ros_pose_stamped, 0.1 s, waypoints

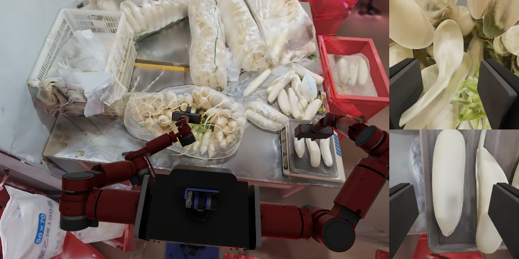R 465 -542 215, 17 -11 -98, -2 -99 11, 59. L 588 85 145, 63 -9 -78, -9 -100 4, 45. Camera -104 13 1317, 45 3 -89, 9 -100 1
right_pose: {position: {x: 0.4654, y: -0.5416, z: 0.2149}, orientation: {x: 0.995, y: -0.006, z: 0.083, w: 0.055}}
right_gripper: {position: 0.0586}
left_pose: {position: {x: 0.5878, y: 0.0848, z: 0.1454}, orientation: {x: 0.942, y: -0.034, z: 0.333, w: 0.035}}
left_gripper: {position: 0.0453}

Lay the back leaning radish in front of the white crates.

right_pose: {position: {x: 0.4655, y: -0.5413, z: 0.2149}, orientation: {x: 0.995, y: -0.009, z: 0.086, w: 0.055}}
right_gripper: {position: 0.0572}
left_pose: {position: {x: 0.5942, y: 0.0844, z: 0.1386}, orientation: {x: 0.941, y: -0.033, z: 0.334, w: 0.034}}
